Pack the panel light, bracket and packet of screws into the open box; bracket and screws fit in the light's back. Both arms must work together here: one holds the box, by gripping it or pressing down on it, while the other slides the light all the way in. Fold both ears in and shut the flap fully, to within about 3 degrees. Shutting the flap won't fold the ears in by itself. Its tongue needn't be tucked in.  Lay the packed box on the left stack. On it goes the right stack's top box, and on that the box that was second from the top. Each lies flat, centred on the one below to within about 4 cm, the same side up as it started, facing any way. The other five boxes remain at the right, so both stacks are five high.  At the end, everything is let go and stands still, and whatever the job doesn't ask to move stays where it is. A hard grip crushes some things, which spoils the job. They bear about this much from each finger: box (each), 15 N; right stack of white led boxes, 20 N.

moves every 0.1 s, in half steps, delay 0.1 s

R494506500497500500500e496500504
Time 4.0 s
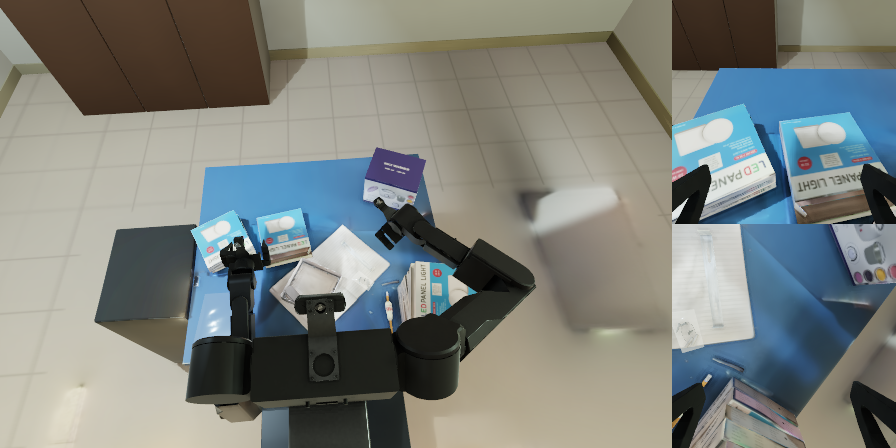C560 R549776399500595531574479564099e612729338 L429778392493536593600500508099e426788275

R480524498492498503500e486502515 L504504498
R459546494483494503500e474504531 L504502498
R440568493476490505500e455506548 L504502498
R418582491470488505500e437506564 L503502500
R417592486466488501500e424502572 L503504500
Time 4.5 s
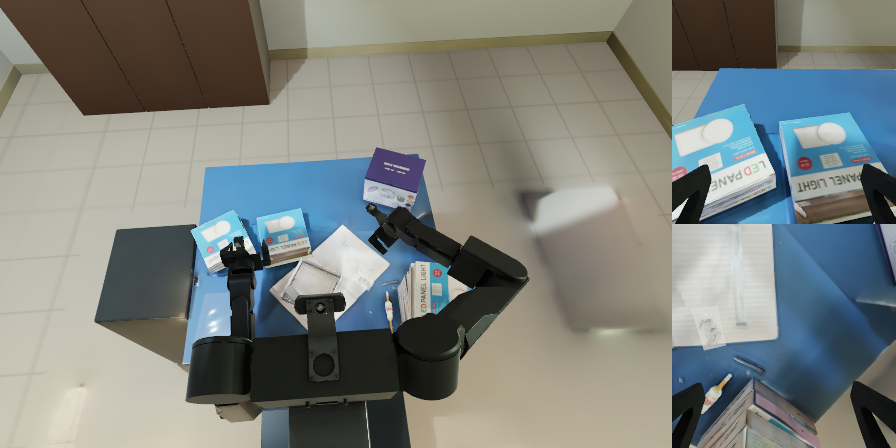C560 R541786396495598518571491569099e607729344 L429778392493536593600500508099e426788275

R420596486466490498500e415496576
R430594487467492494500e403488577
R443588490471494490500e396482575
R459580503478498485500e390474570
R474568516485502481500e389470563
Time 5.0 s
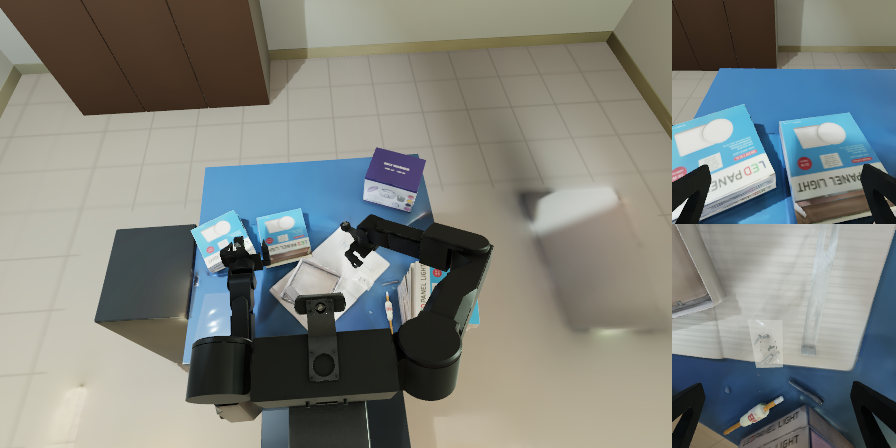C560 R522808389495599487566513574099e587727360 L429778392493536593600500508099e426788275

R487554532491502478500e389466554
R496538545498504479500e392464544
R505524559506506479500e401462536
R511510565509506481500e413464528
R509500563511504483500e427468519
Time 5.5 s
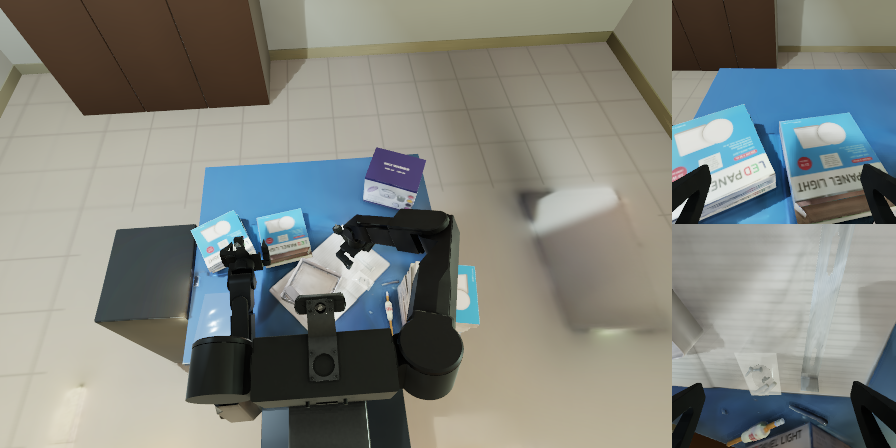C560 R519820395508598480571509570099e563720372 L429778392493536593600500508099e426788275

R507494556511504486500e442476512
R500492538508502494500e463484507
R498494523e480490503
R498494511
R493496507
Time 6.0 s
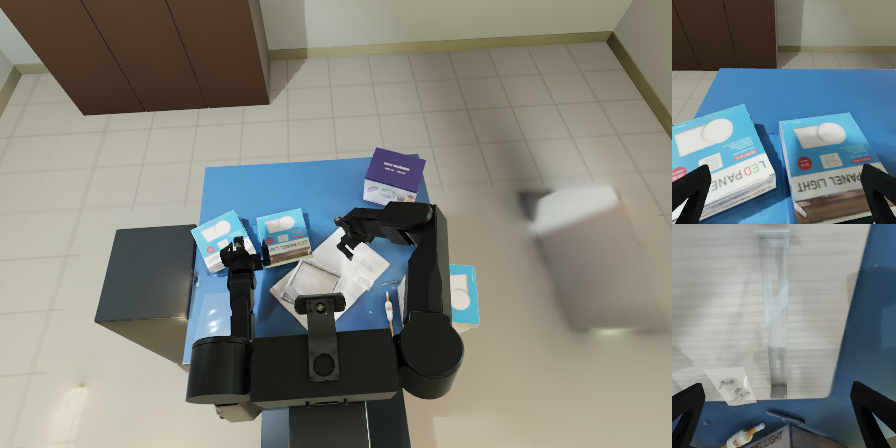C560 R522820403514598484573501568099e554715374 L429778392493536593600500508099e426788275

R490494507
R490494507
R490494507
R492496506
R496498504
hold
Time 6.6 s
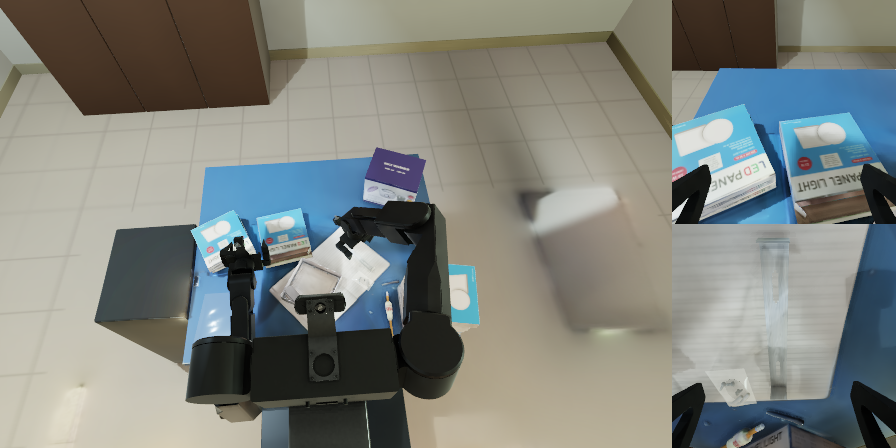C560 R521819404514598485573500569099e553715374 L429778392493536593600500508099e426788275

hold
hold
hold
R499508499500500500460 L503510494493506502460
R499516499500500500460 L504520490484510502460
R497534497499500499460 L506540481468520505460
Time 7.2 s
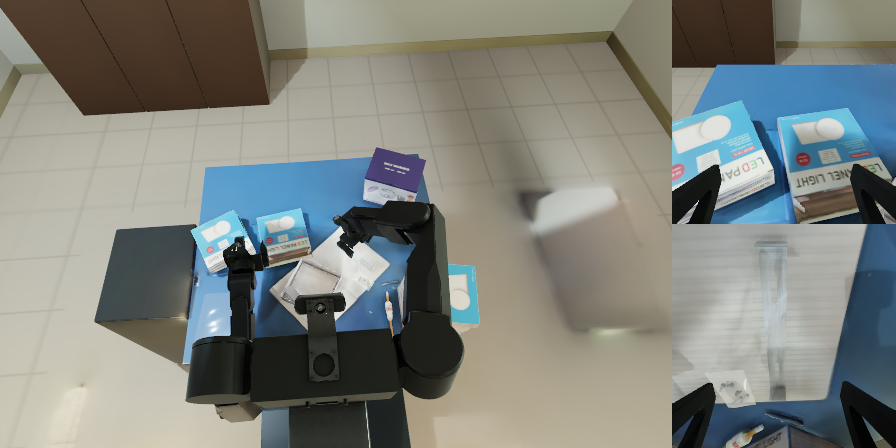C560 R520819405514598486573500569064e552717374 L430780391495541591600500505065e423787275

R497550494499498499480e500560486 L509554473455528510481
R498566487e499578480 L509566467447536513500
R492572479493506504500 L512574467440542512500
R501554493 L506570473444538513500
R500538500 L504564479451532511500
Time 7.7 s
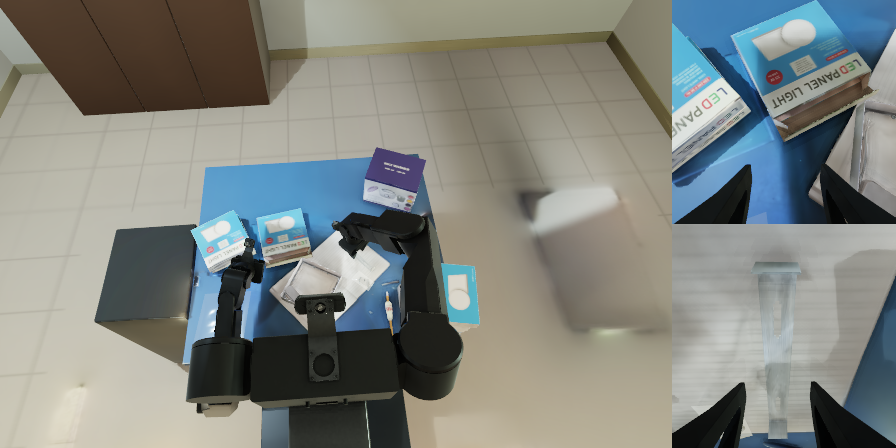C560 R519831404515598485572500570043e550726372 L434798381514580558596503472045e410783279

R504528493e508534488 L505548486465524508500
R508528483e518534487 L501534493476516505500e461478532
R503526473494504503500 L500516497487508502500e464480521
R511520480 L493506502496502504500
R511518483
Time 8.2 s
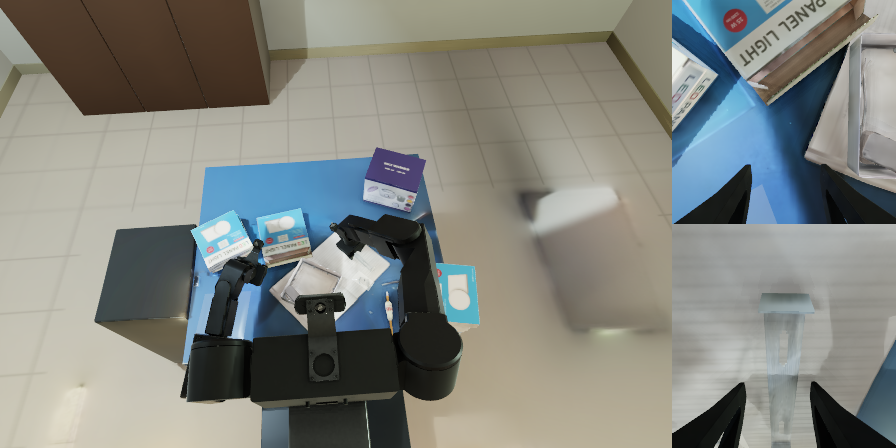C560 R517833405514598487571499570043e549731370 L435806378517590539592500460045e402779286

R511518483 L504498501
R512518481 L503498503
R514518483 L504498501
R512516481 L503498503
R514516483 L503498503
R512516484
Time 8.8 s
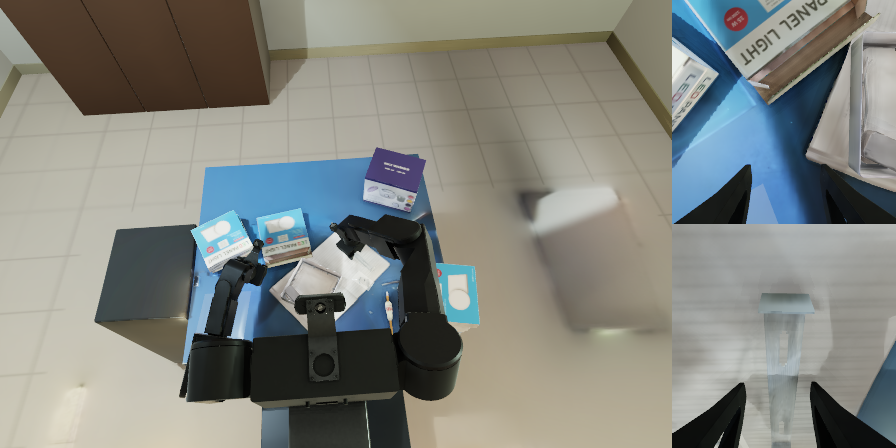C560 R517833405514598487571500570043e549731370 L435806379517590539592500460045e401779286

R511514486
R511514486
R511514486
R511514486
R511514486
R511514486
R511514486
R511514486
R511514486
R511514486499500499494
R511514486499500499494
R512514484497500497488
R514514485496500499488
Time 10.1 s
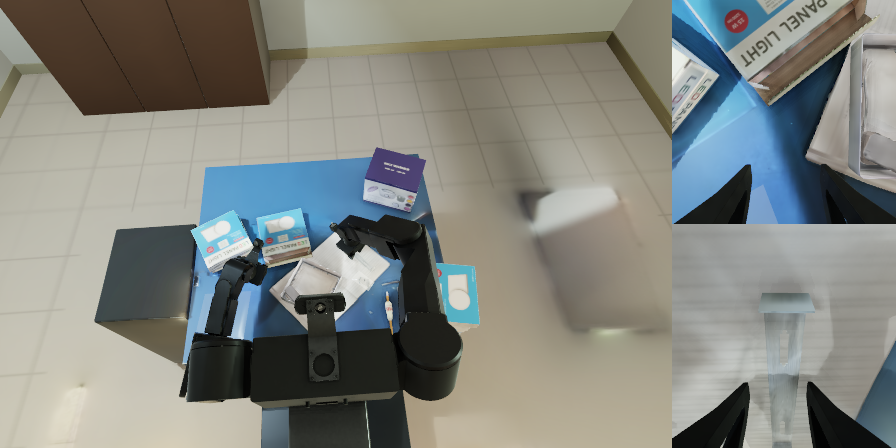C560 R517833405514598487572499570035e549731370 L435805379517590539592500460045e401779287

R514514485496500499488
R514514485497502497488
R512514484497502497488
R512514487499500499489
R512514487497500500490
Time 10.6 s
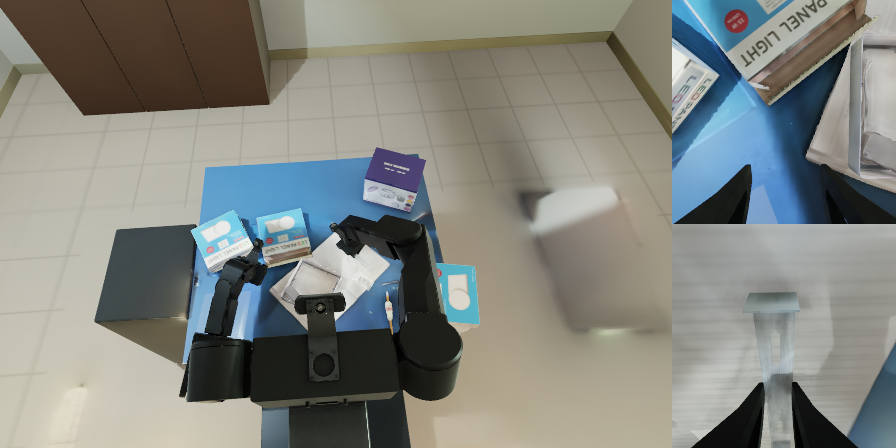C560 R517833405514598486572499570018e549731370 L435805379517590539592500460045e401779287

R512514487496500499494
R512514487497500497494
R511514486499500499494
R511514486499500499504
R512514487
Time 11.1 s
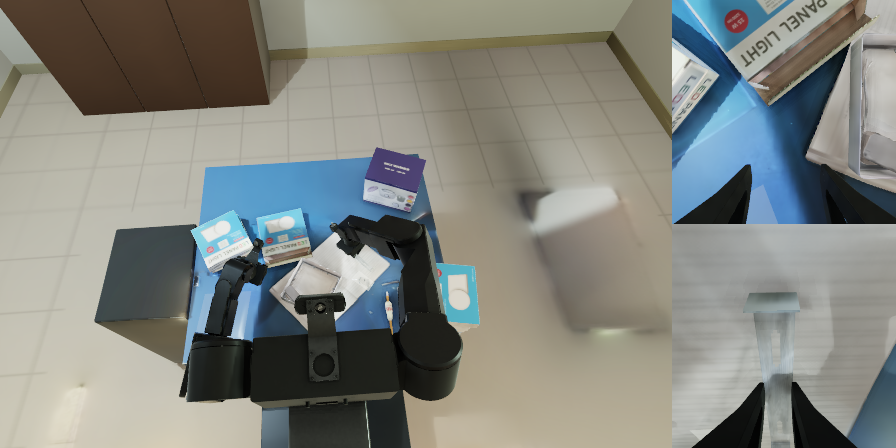C560 R517833405514598486572500570018e550731370 L435805379517590539592500460045e401779287

R512514487
R512506487
R511500488
R508478491
R504456496
R493432496500502503500
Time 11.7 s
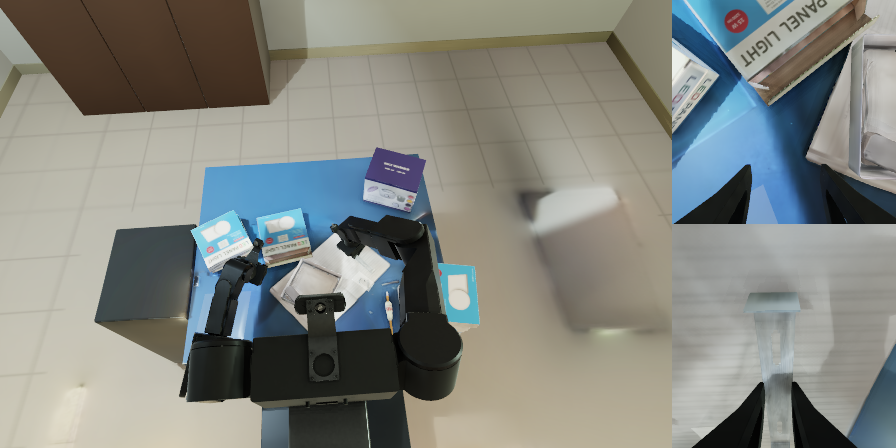C560 R518832402515598485572500569018e551730370 L435805379517590539592500460045e401779287

R477412504506506505500
R457414482510508507500
R441426455510510510500
R424444418509512514500
R419450408512516514500
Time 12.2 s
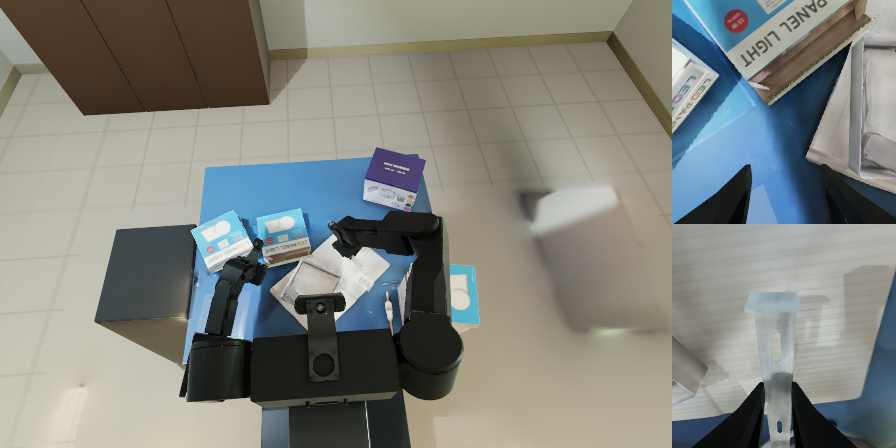C560 R512819395513599489580496560018e559723372 L435805379517590539592500460045e401779287

R418454398512516514500
R417460392509516514500
R414466384506514514500
R406462387509512514500
R402460397508508515500
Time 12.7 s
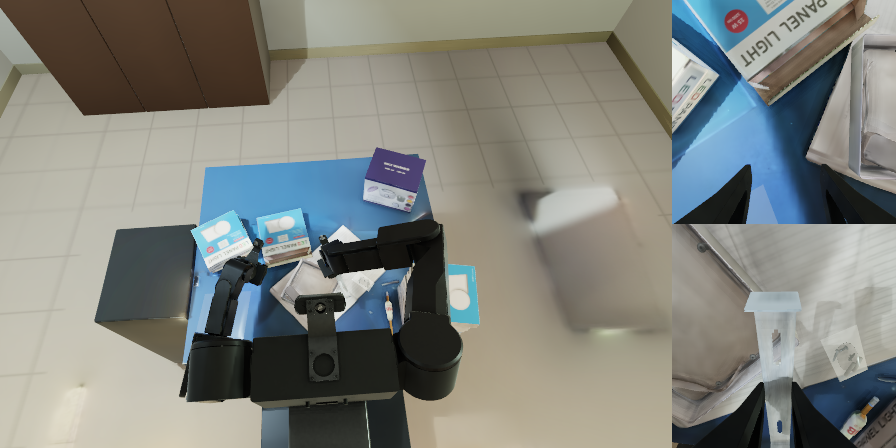C560 R499812375506600501592494539018e559729370 L435805379517590539592500460045e401779287

R412462407508506515500
R443472438506506511500
R456478459503502508500
R473482485503500506500
R479484496503498506500
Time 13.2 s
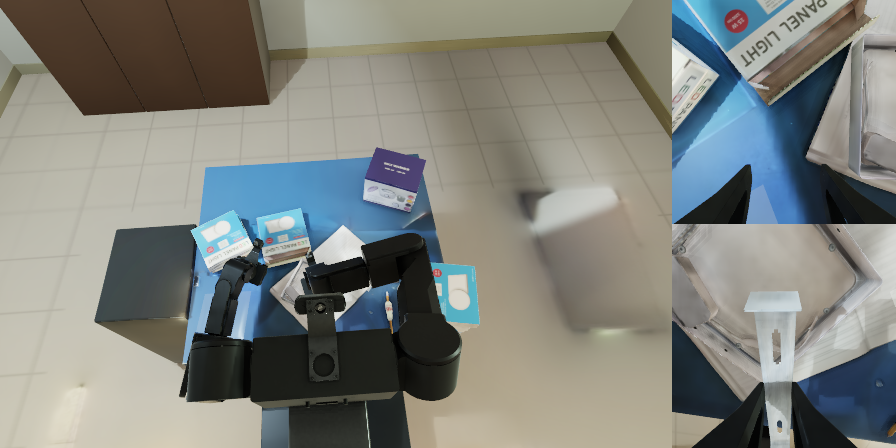C560 R486807358500600505595498531018e550739367 L435805379517590539592500460045e401779287

R486488500
R489490500
R489490500
R489488500
R490490502
R492492503
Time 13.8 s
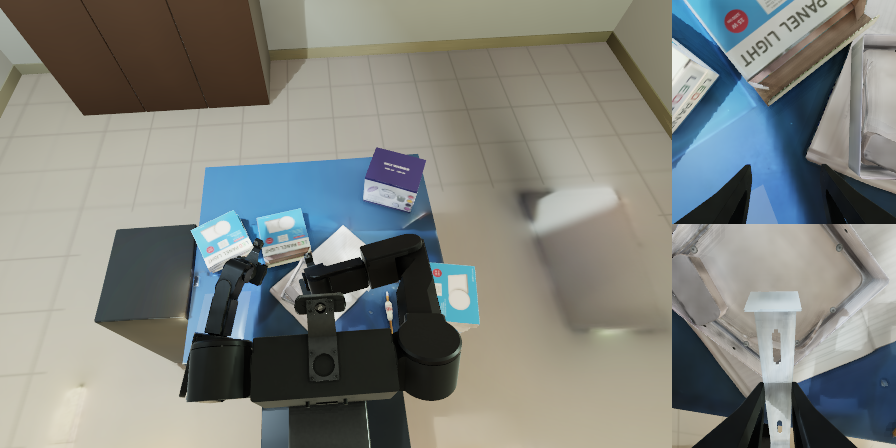C560 R485807358499600506595499532018e550740367 L435805379517590539592500460045e401779287

R496494504
R497496503
R499496504
R499498504
R500498503
R500498503
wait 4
R497504509496500499500
R493510516493498496500
R488522539486500492500
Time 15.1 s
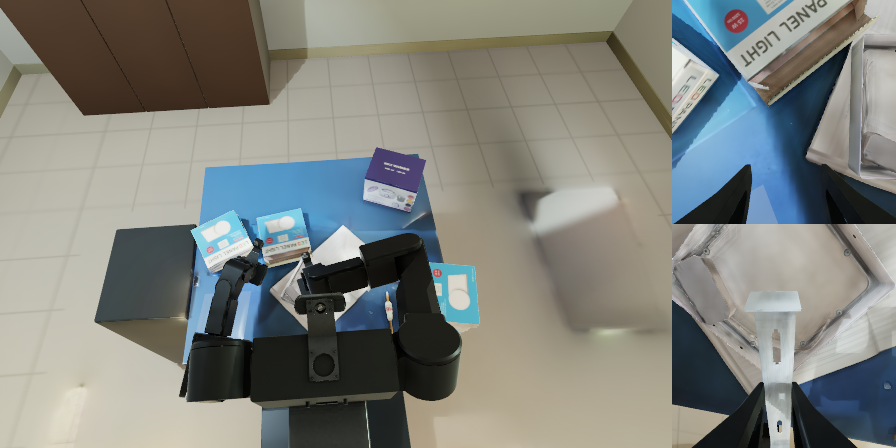C560 R482806359497600505594501534018e547738367 L435805379517590539592500460045e401779287

R485536554480502489500
R487550573478504485500
R490558575475506482500
R496564568482508484500
R502566557488508486500
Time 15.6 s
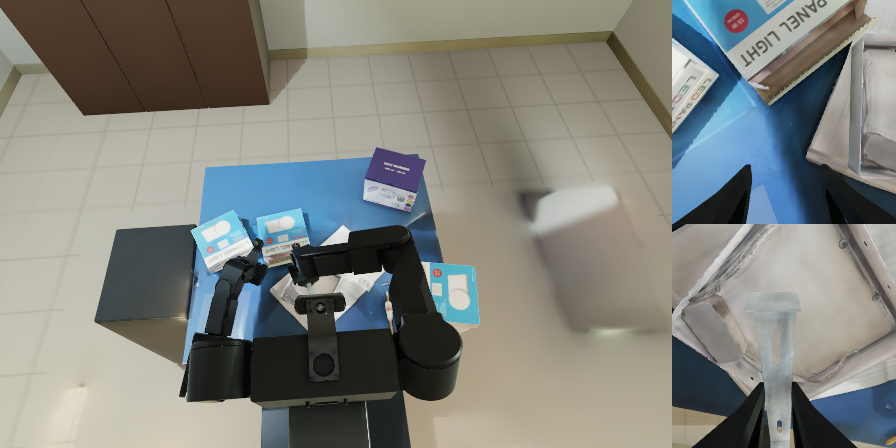C560 R476813370503599486593503537018e540734369 L435805379517590539592500460045e401779287

R511566529493506490500
R513566512496506493500
R515562490494504495500
R514556485494504495500
R510536490
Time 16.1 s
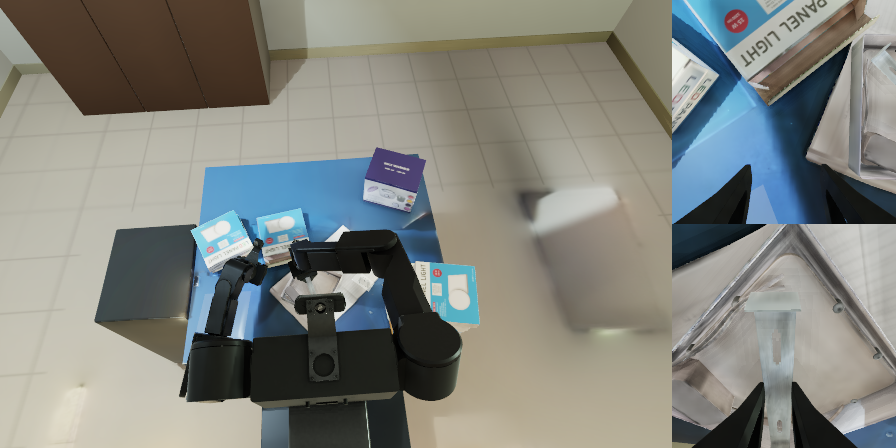C560 R475824376506598482594501535018e532736367 L435805379517590539592500460045e401779287

R511528494
R511522491
R511520488
R509518487
R508518488
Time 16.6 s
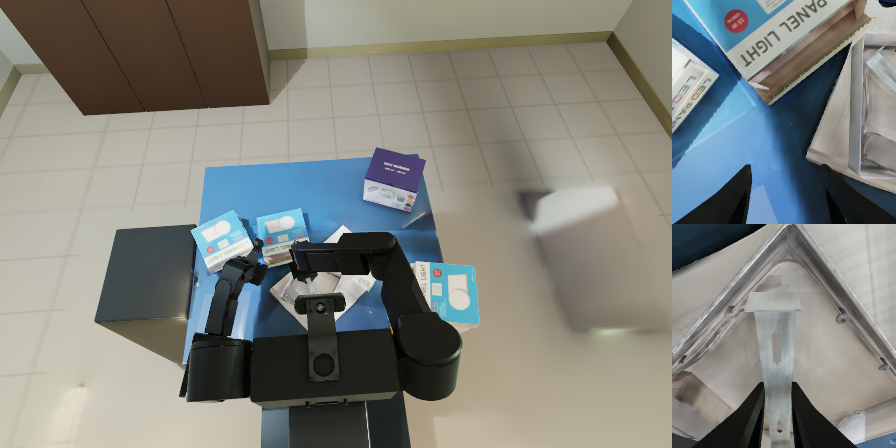C560 R475826377506598481594501535018e531738367 L435805379517590539592500460045e401779287

R508518488
R507514490
R504506496
hold
hold
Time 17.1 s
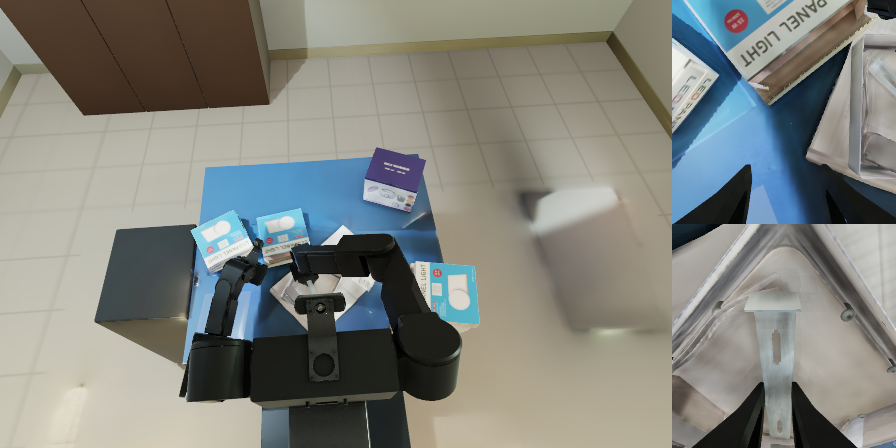C560 R476828375507598480594500535018e531739366 L435805379517590539592500460045e401779287

R501500501500500500540
R501500501500500500540
R501500501500500500530
R501500501500500500510
hold
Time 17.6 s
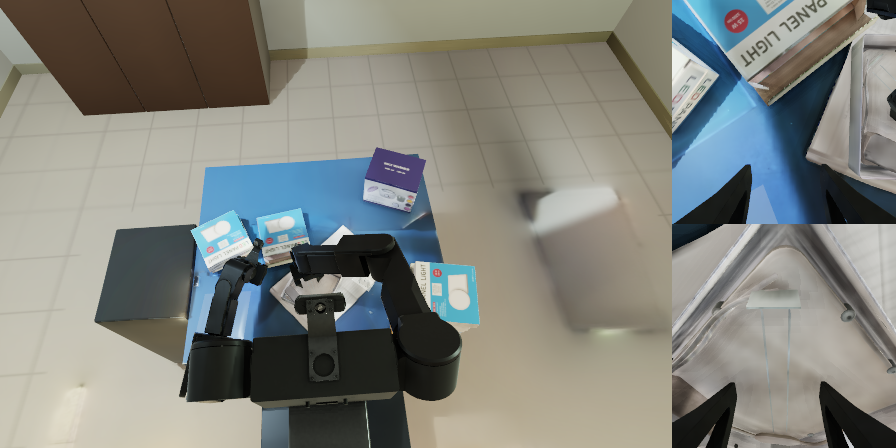C560 R476828375507598480594500535057e531739366 L435805379517590539592500460045e401779287

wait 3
R501498501
R501494501
R501478501
R501462501
R509444503500496500500
R524434512500492500500
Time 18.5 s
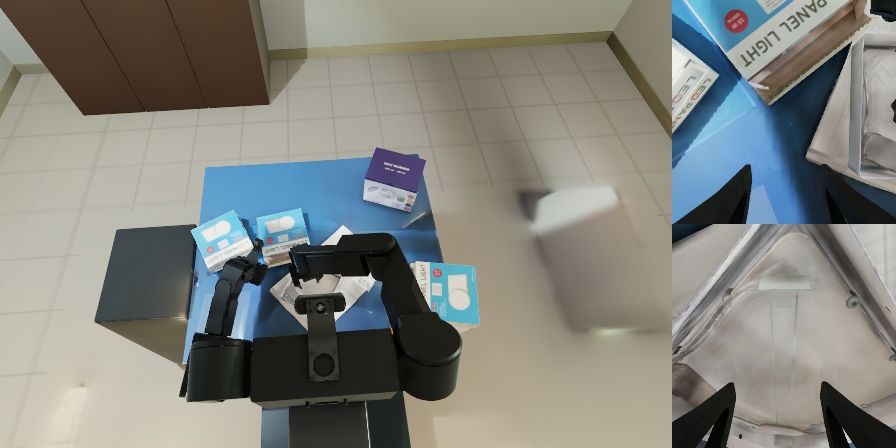C560 R475825374508598480593500536057e532737367 L435805379517590539592500460045e401779287

R563448518499484499500
R590464516496478496500
R616484513491470492500
R626494514491464492500
R634498518493464490500
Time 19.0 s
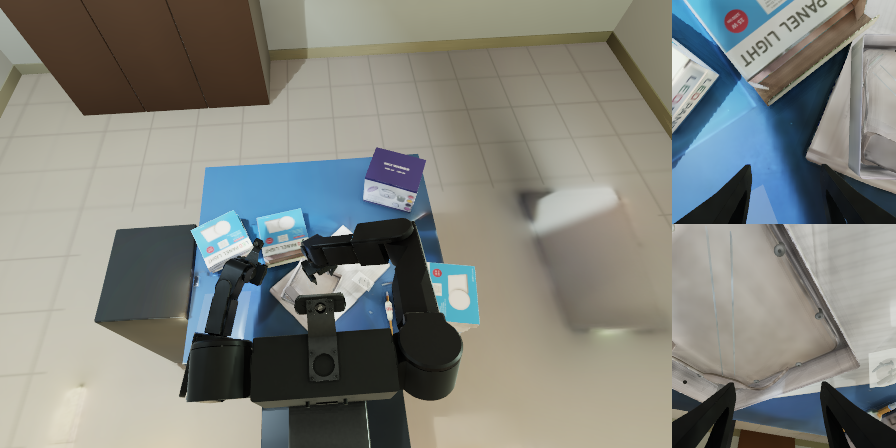C560 R494818376516596477582500557057e546727372 L435805379517590539592500460045e401779287

R638498517493466490500
R622496516494470492500
R605494514493474493500
R572494510496482496500
R551494510498490496500
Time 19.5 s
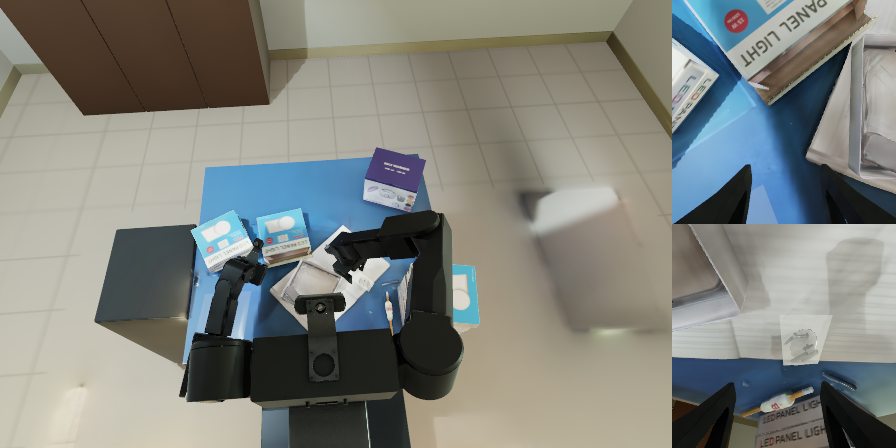C560 R518819378527593476565501576057e559721372 L435805379517590539592500460045e401779287

R529492508
R514490505e518496498
R509490508
R506492503
R504494501
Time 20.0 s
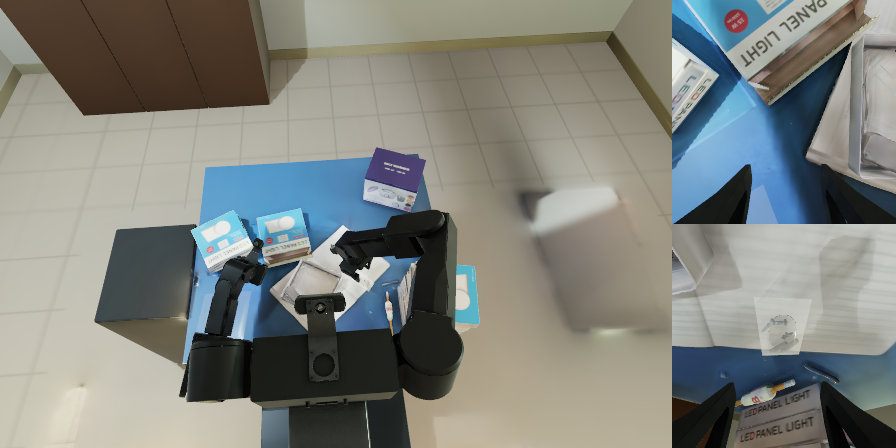C560 R523819379530593477561499579057e562720372 L435805379517590539592500460045e401779287

R504494501
R503496500
hold
hold
hold
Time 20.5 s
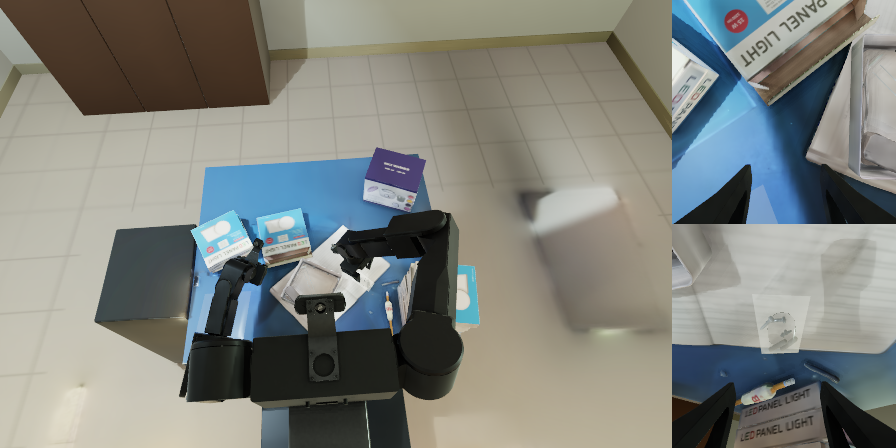C560 R523818379530593477562500578057e563721372 L435805379517590539592500460045e401779287

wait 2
R503508500
R503516500
R504532501
R507550498
R505562494e491552486
R504562496e488554486
R493552493
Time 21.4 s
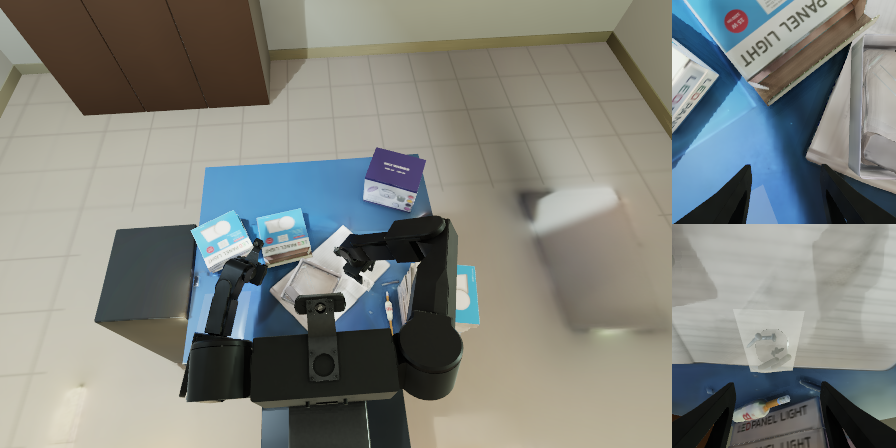C560 R526828378529592476563500578057e563725370 L435805379517590539592500460045e401779287

R490538502
R482522505
R483516501
R486512498e491518495
R486510498e494516495
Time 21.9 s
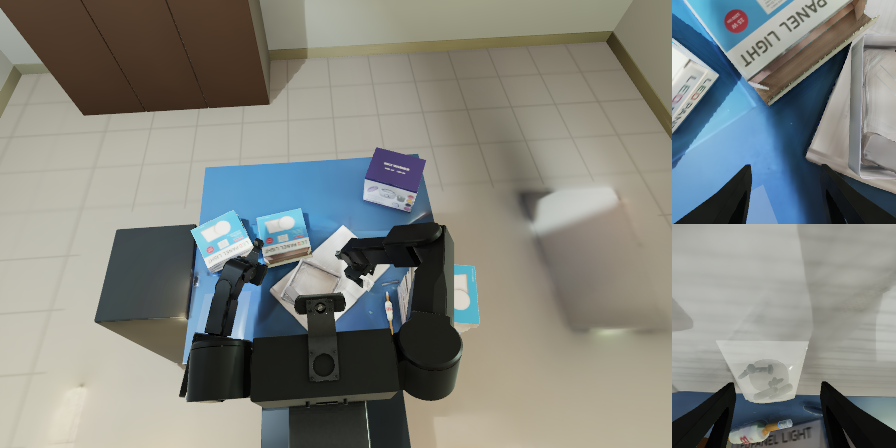C560 R527832379530592477563499578057e562730369 L435805379517590539592500460045e401779287

R484508493
R490508496
R490506499
R490506499
R489504498
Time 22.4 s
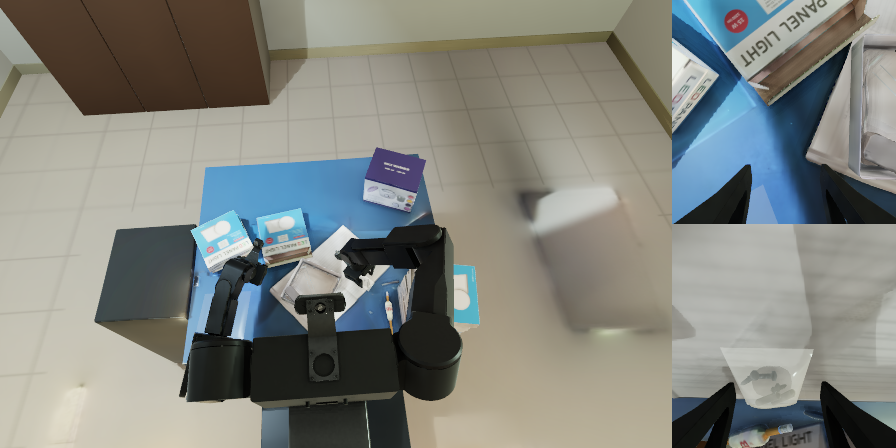C560 R526832379530593476563500578057e562732368 L435805379517590539592500460045e401779287

R489504495
R491502495
R494502495
R496502496
R496502496
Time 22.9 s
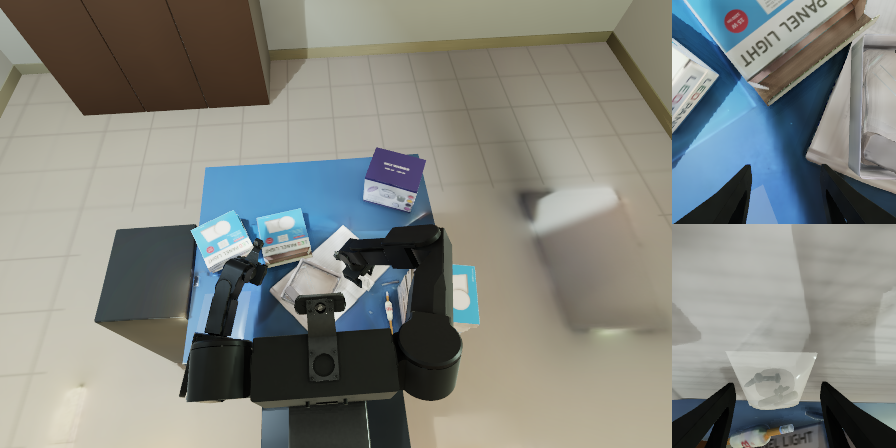C560 R526833379530592477563499578057e561732368 L435805379517590539592500460045e401779287

R496502496
R497502497
R498502496
R498502496
hold
R499502499500500500495
R499502499500500500495
R500502497500500500490
R501502499500500500490
R503502500500500500490
R504502498500500500490
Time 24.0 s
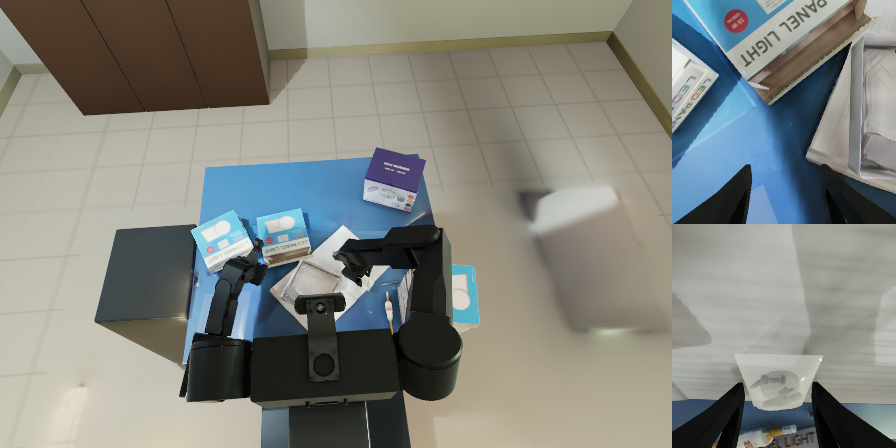C560 R525833379530592476562500578044e561732368 L435805379517590539592500460045e401779287

R506502497500502500490
R506502500500502500490
R507502501500500500490
R507502501500500500495
R506500500500502500495
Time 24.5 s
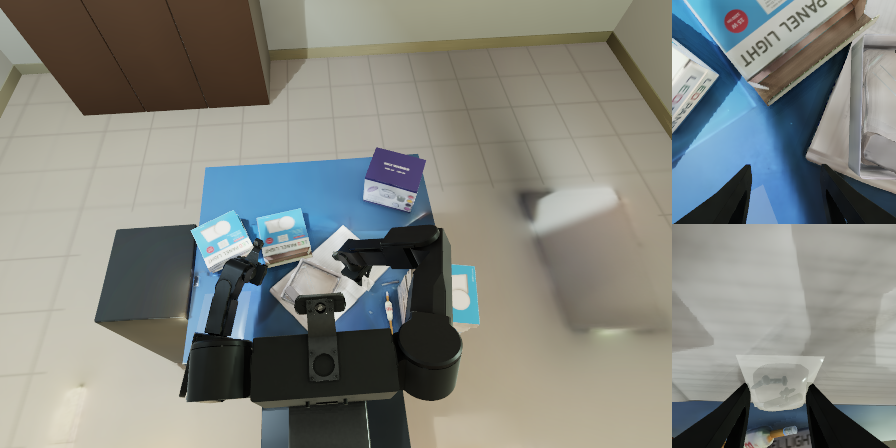C560 R524833379530593477562500578037e561732368 L435805379517590539592500460045e401779287

R506500500500502500495
R506500500500500500505
R507502501
R507500501
R507498501
R506496500
R507480501
R507464501
R503436503
R509412517
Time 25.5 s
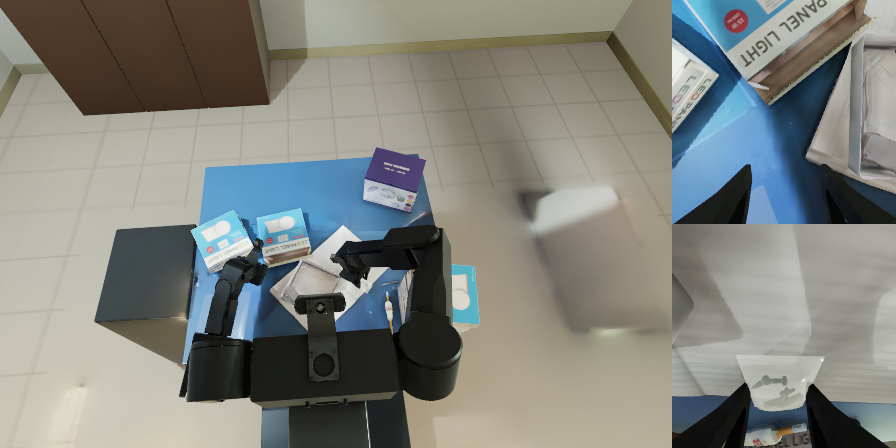C560 R522831375530592476561502579037e561731369 L435805379517590539592500460045e401779287

R495406528506506500500
R472414524506508500500
R434440506503506503500
R407456503503506503500e428468521
R373466498503504503500e392472522
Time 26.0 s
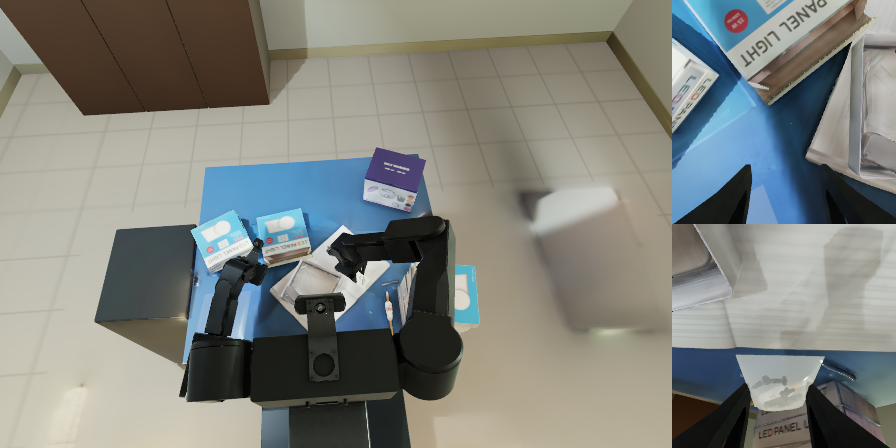C560 R516818374529592473566501575037e560724371 L435805379517590539592500460045e401779287

R373470510508502500500
R393482512506508500500
R408494513504510498500
R430512511501510499500e419502493
R445528503500508500500e429510488
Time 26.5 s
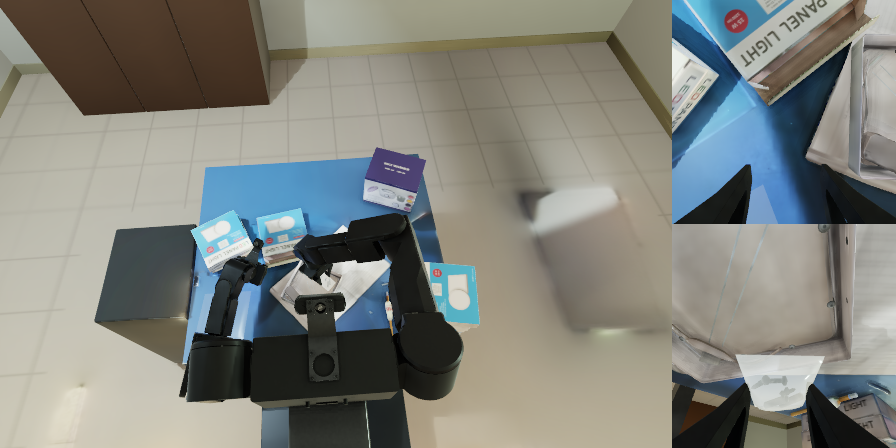C560 R485816371526593472569503572037e536725372 L435805379517590539592500460045e401779287

R482540516504504496500
R503550520504506496500
R513546518503506494500
R512532519
R508514521
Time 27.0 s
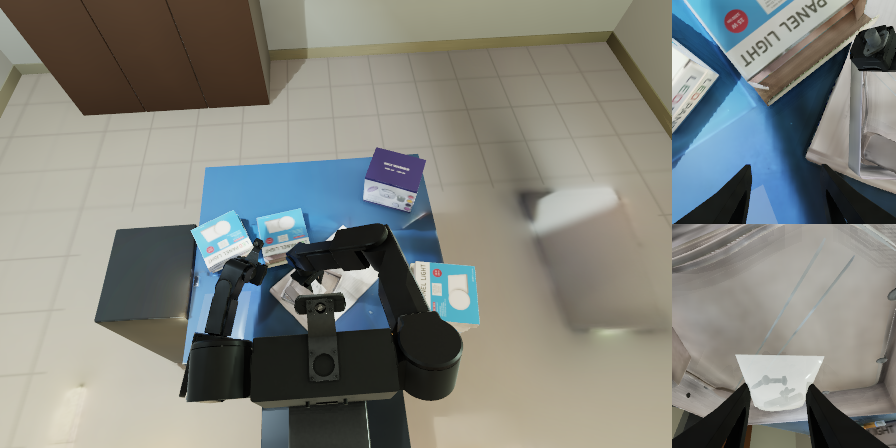C560 R481827370526592472570502571037e526731368 L435805379517590539592500460045e401779287

R506506520
R508498518
R506496517
R505494515
R506494514
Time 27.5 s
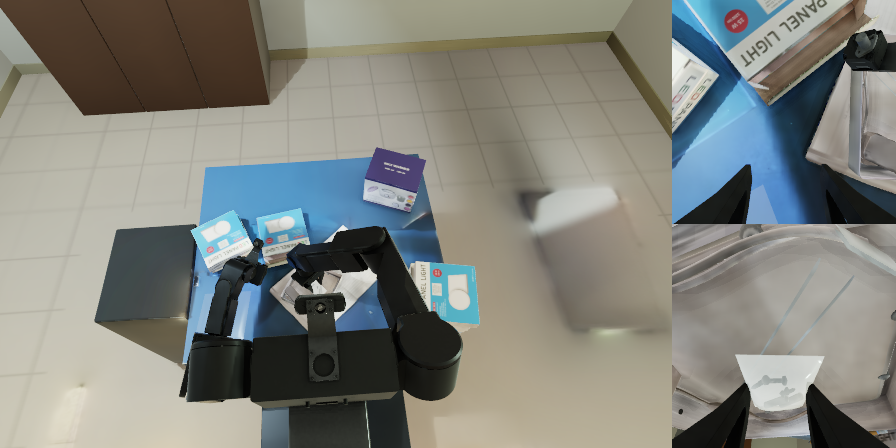C560 R482828371526592472571501571037e525733368 L435805379517590539592500460045e401779287

R506494514
R506494514
R505494513
R503494514
R503494511
R502494510
R500494508
R500496506
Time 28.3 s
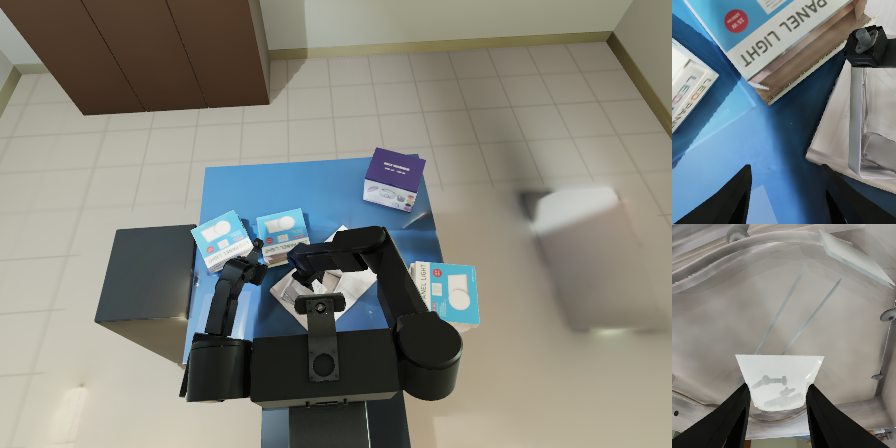C560 R482828372527592473571500571037e525732368 L435805379517590539592500460045e401779287

hold
hold
hold
R501500501500500500522
R501500501500500500522
R501500501500500500515
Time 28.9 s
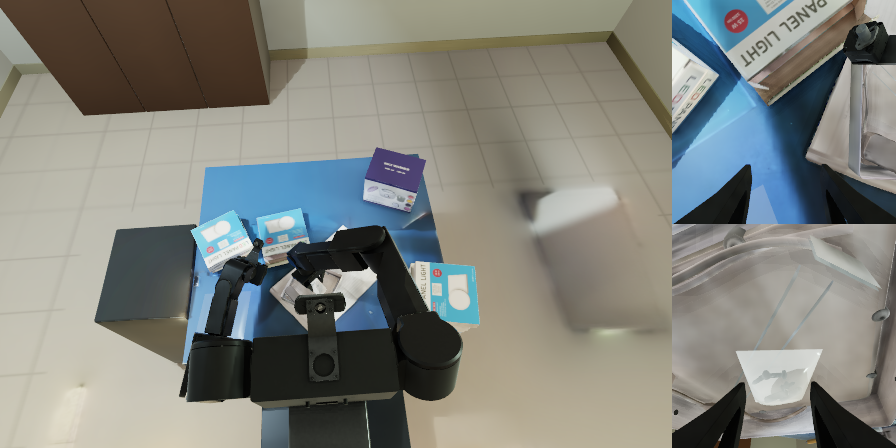C560 R482828372527593473571500571056e525732368 L435805379517590539592500460045e401779287

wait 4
R501498501
R500496500
R500482500
R500468497 Le476486505
R497448503502498504500 Le472484507
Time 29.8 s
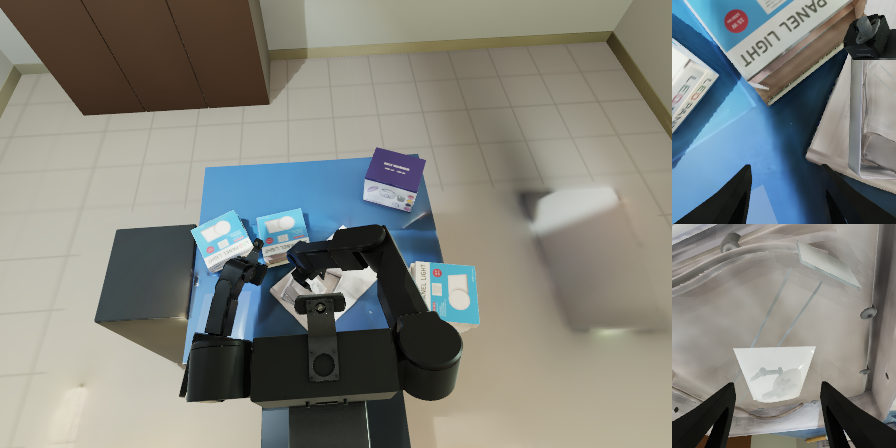C560 R482826373527593474571499571057e526730369 L435806379518590539592499460045e401779287

R502440507502500507500 L499500499
R507444537510502515500 L517504502503502500500
R507452556518504522500 L531512502
R511466585525506529500 L559526501e516508512
R510474603531506534500 L581536499501502496500e526512516
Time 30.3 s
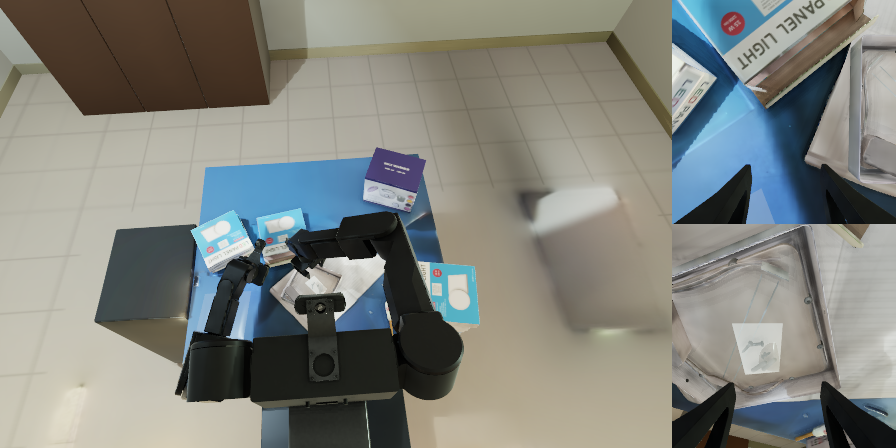C560 R481813385513598489570499571057e535722373 L439807379517590541592501460045e401778288

R515480616535508536500 L586546499501506499500
R515480618535508536500 L585550500
R515482607529508533500 L575554496498502496500
R519486600526510527500 L559556498
R519494570518508519500 L527560495
